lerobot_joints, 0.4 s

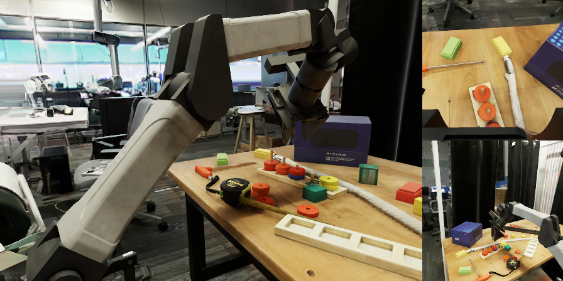R joints 0 135 145 -75 -41 -66, 515 83 107, 32 66 -68, 94 -31 14, 48. Camera 14 -326 234, 54 82 -20, 83 -55 -2
{"j1.pos": 0.2, "j2.pos": 134.6, "j3.pos": 144.6, "j4.pos": -75.1, "j5.pos": -41.1, "j6.pos": -65.6, "grip.pos": 65}

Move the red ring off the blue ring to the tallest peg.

{"j1.pos": -1.1, "j2.pos": 138.4, "j3.pos": 146.0, "j4.pos": -78.2, "j5.pos": -43.4, "j6.pos": -68.7, "grip.pos": 65}
